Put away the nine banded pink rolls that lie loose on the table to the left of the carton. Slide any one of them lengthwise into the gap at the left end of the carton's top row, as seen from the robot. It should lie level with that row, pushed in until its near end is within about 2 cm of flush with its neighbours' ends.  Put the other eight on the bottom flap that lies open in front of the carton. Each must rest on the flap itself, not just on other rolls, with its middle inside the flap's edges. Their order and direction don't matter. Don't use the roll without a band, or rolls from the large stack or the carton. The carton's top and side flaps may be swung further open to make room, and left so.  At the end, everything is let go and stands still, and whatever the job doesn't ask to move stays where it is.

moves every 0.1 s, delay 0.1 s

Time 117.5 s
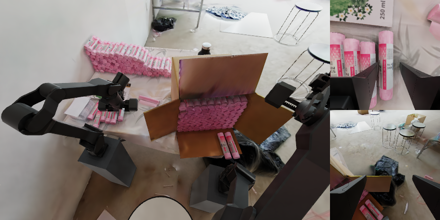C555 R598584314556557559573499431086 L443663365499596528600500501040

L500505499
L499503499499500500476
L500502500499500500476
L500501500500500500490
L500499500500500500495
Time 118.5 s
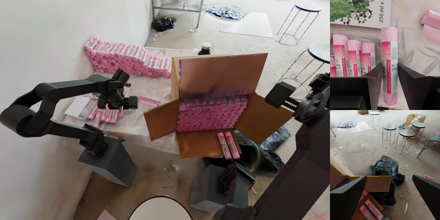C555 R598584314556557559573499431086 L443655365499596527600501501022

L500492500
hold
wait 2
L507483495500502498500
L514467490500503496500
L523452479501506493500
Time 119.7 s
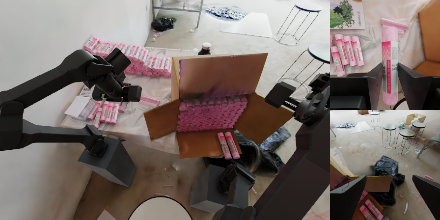C555 R598584314556557559573499431086 L459621348519594527598485484022

L531446460502509487500
L533447462502507487500
L540454461501506487500
L545459461499504487500
L554476461498501489500
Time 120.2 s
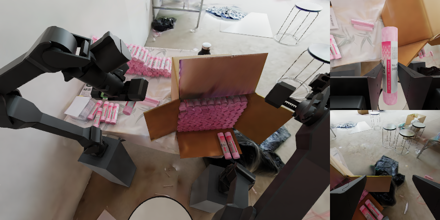C555 R598584314556557559573499431086 L478594327544586525588463470022

L560490462497500493500
L562510467498498498500
L562522472498495500500
L560535478499493502500
L558539483499492502500
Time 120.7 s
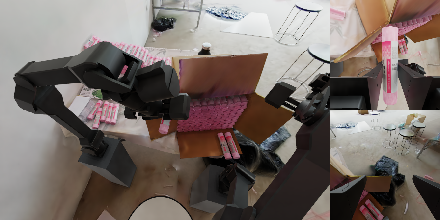C555 R598584314556557559573499431086 L505598312547585525588459475022

L556544491499491501500
L555547494498491501500
L553549500497490500500
L552551504497490500500
L549552509497490499500
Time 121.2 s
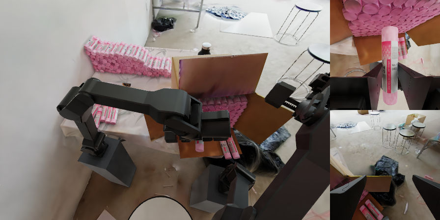C555 R598584314556557559573499431086 L535624309540587530592461492022

L545555512497490499500
L539554512498491499500
L533552511498493499500
L527545508499495499500
L522539506499497499500
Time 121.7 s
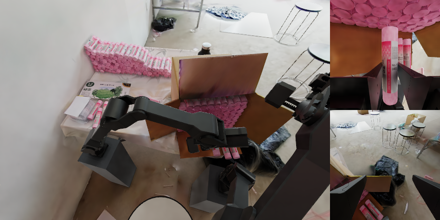C555 R598584314556557559573499431086 L553651314537587532591460506022

L518528503
L515522502
L509510501
L503504501
hold
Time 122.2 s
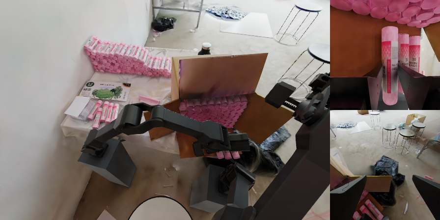C555 R598584314556557559573499431086 L559660315537587532591459508022

hold
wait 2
L500499500500500500514
L500498501501500500512
L493488500500500500507
L487476498
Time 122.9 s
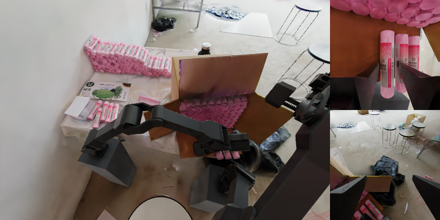C555 R598584314556557559573499431086 L558659315537587532591459508033

L480461497
L475452497501501500500
L468443496501502499507
L464440496501502499508
L460441497501503499500
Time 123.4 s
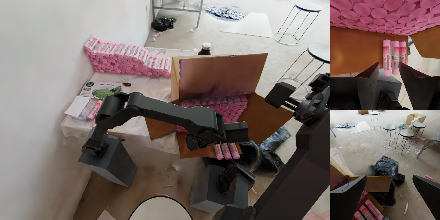C555 R598584314556557559573499431086 L545633313539587532590458505042

L457443499502503499500
L454446503502504498500
L451448504501504498500
L448452509501504499500
L446455513501504499500
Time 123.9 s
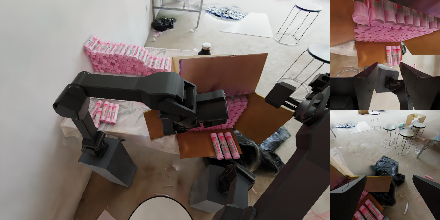C555 R598584314556557559573499431086 L525608314543585531589455499040

L443461518502505499500
L441467522502505500500
L438481528502504503500
L437491531502504505500
L439510533502502508500
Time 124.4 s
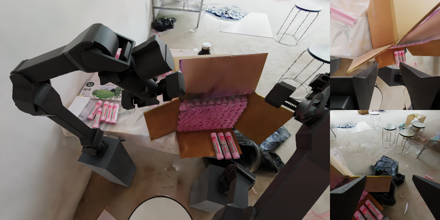C555 R598584314556557559573499431086 L493591328544585530590456491040

L441522533501501510500
L445535532499500513500
L448540529498499513500
L451547527497498513500
L453549527497497512500
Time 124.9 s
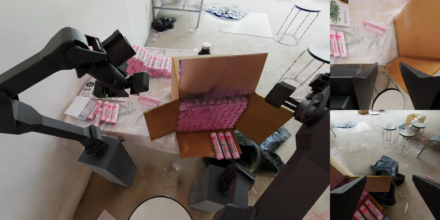C555 R598584314556557559573499431086 L468605342529591529596473492040

L453549527497496511500
L453548528498496511500
L454547527499495511500
L455545525500495511500
L461543519500496509500
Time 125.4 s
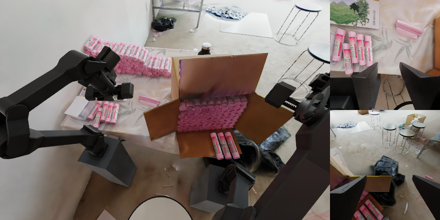C555 R598584314556557559573499432086 L443631357508596527600492501040

L467541514500497508500
L479537507500498505500
L487533503500499503500
L495519501
L498507500
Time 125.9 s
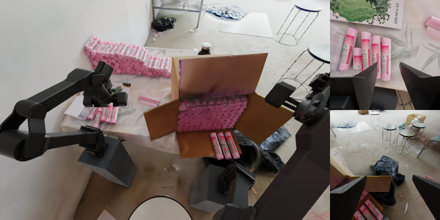C555 R598584314556557559573499432086 L433646361499596527600500504040

hold
hold
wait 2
L502507501
L503515502
L503524501
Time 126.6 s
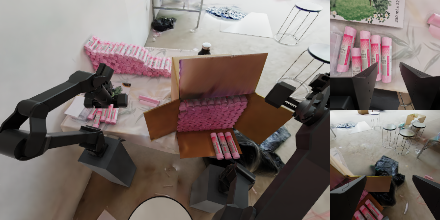C555 R598584314556557559573499432086 L434649361499596527600500503040

L503526501
L505525501
L505523501
L505519501
L505517500
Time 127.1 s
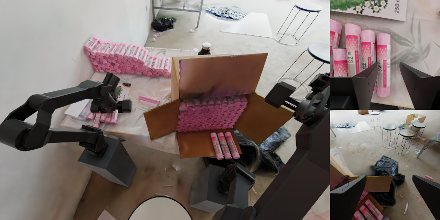C555 R598584314556557559573499432086 L436661361499596528600500503040

L503510500
L501505500
L500502500500501500476
L499502499500501500476
L500501500500500500488
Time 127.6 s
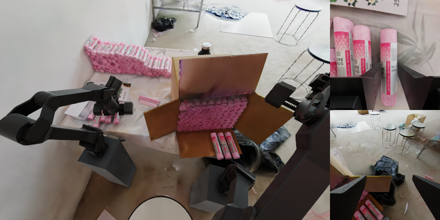C555 R598584314556557559573499432086 L437664361499596528600500503021

L500500500
L500489500
L500478500
L500467500500500500506
L500461500
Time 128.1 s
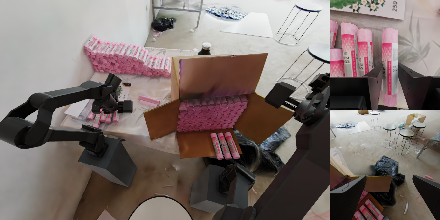C555 R598584314556557559573499432086 L437657361499596527600500503021

L500475500
L500491501
hold
hold
hold
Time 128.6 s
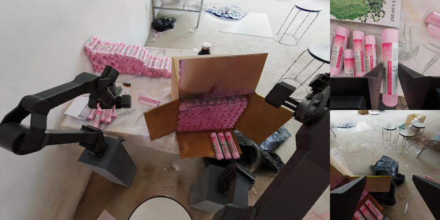C555 R598584314556557559573499432086 L437651361499596527600500503021

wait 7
L509484496500502498500
L517468493500504497500
L528455485501507494500
L535451477500509492500
L538447470500510491500
L536447466501510490500
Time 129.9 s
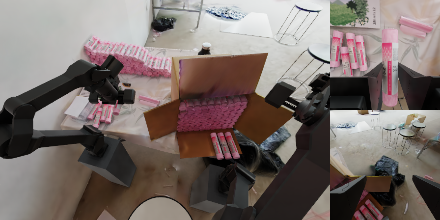C555 R598584314556557559573499432086 L450630353512596527599490490021

L534447464502509490500
L533447464502509489500
L534447464502509488500
L536448465502508487500
L541453464501506487500
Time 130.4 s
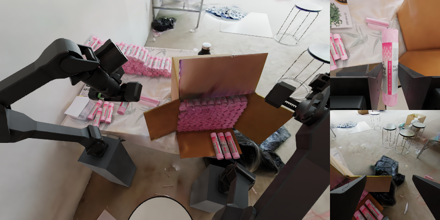C555 R598584314556557559573499432086 L466606337532591526593474475021

L544457463500504486500
L552471462498502489500
L557483461497501492500
L559504464498498497500
L559517468498496499500
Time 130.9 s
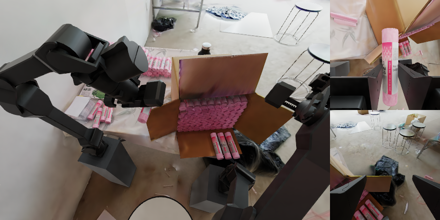C555 R598584314556557559573499432086 L490592318548584524586458472021

L557532475499495502500
L556539480499494502500
L553546487499492502500
L551550492498490502500
L548553500498489501500
